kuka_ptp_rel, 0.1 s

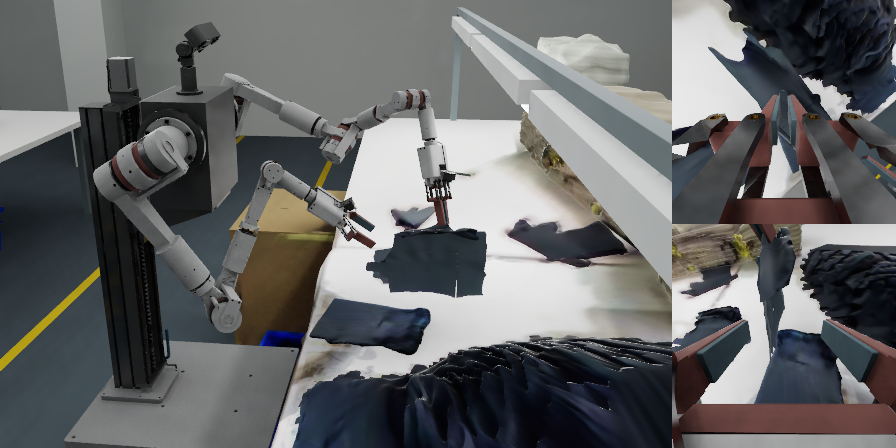R joints 122 -98 -116 -122 -10 101 24, 487 -93 244, 80 14 -58, 7 -99 -15, 77. L joints -158 -105 140 -59 -46 89 -24, 664 -52 285, 19 -35 -92, -55 -81 19, 9. Camera 563 -1713 872, -10 93 -34, 99 11 0

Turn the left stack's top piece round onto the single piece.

R: PTP_REL {A1 0.83, A2 2.87, A3 4.52, A4 0.48, A5 3.39, A6 2.85, A7 -1.73}
R: GRIP(77.8)
L: GRIP(0.0)
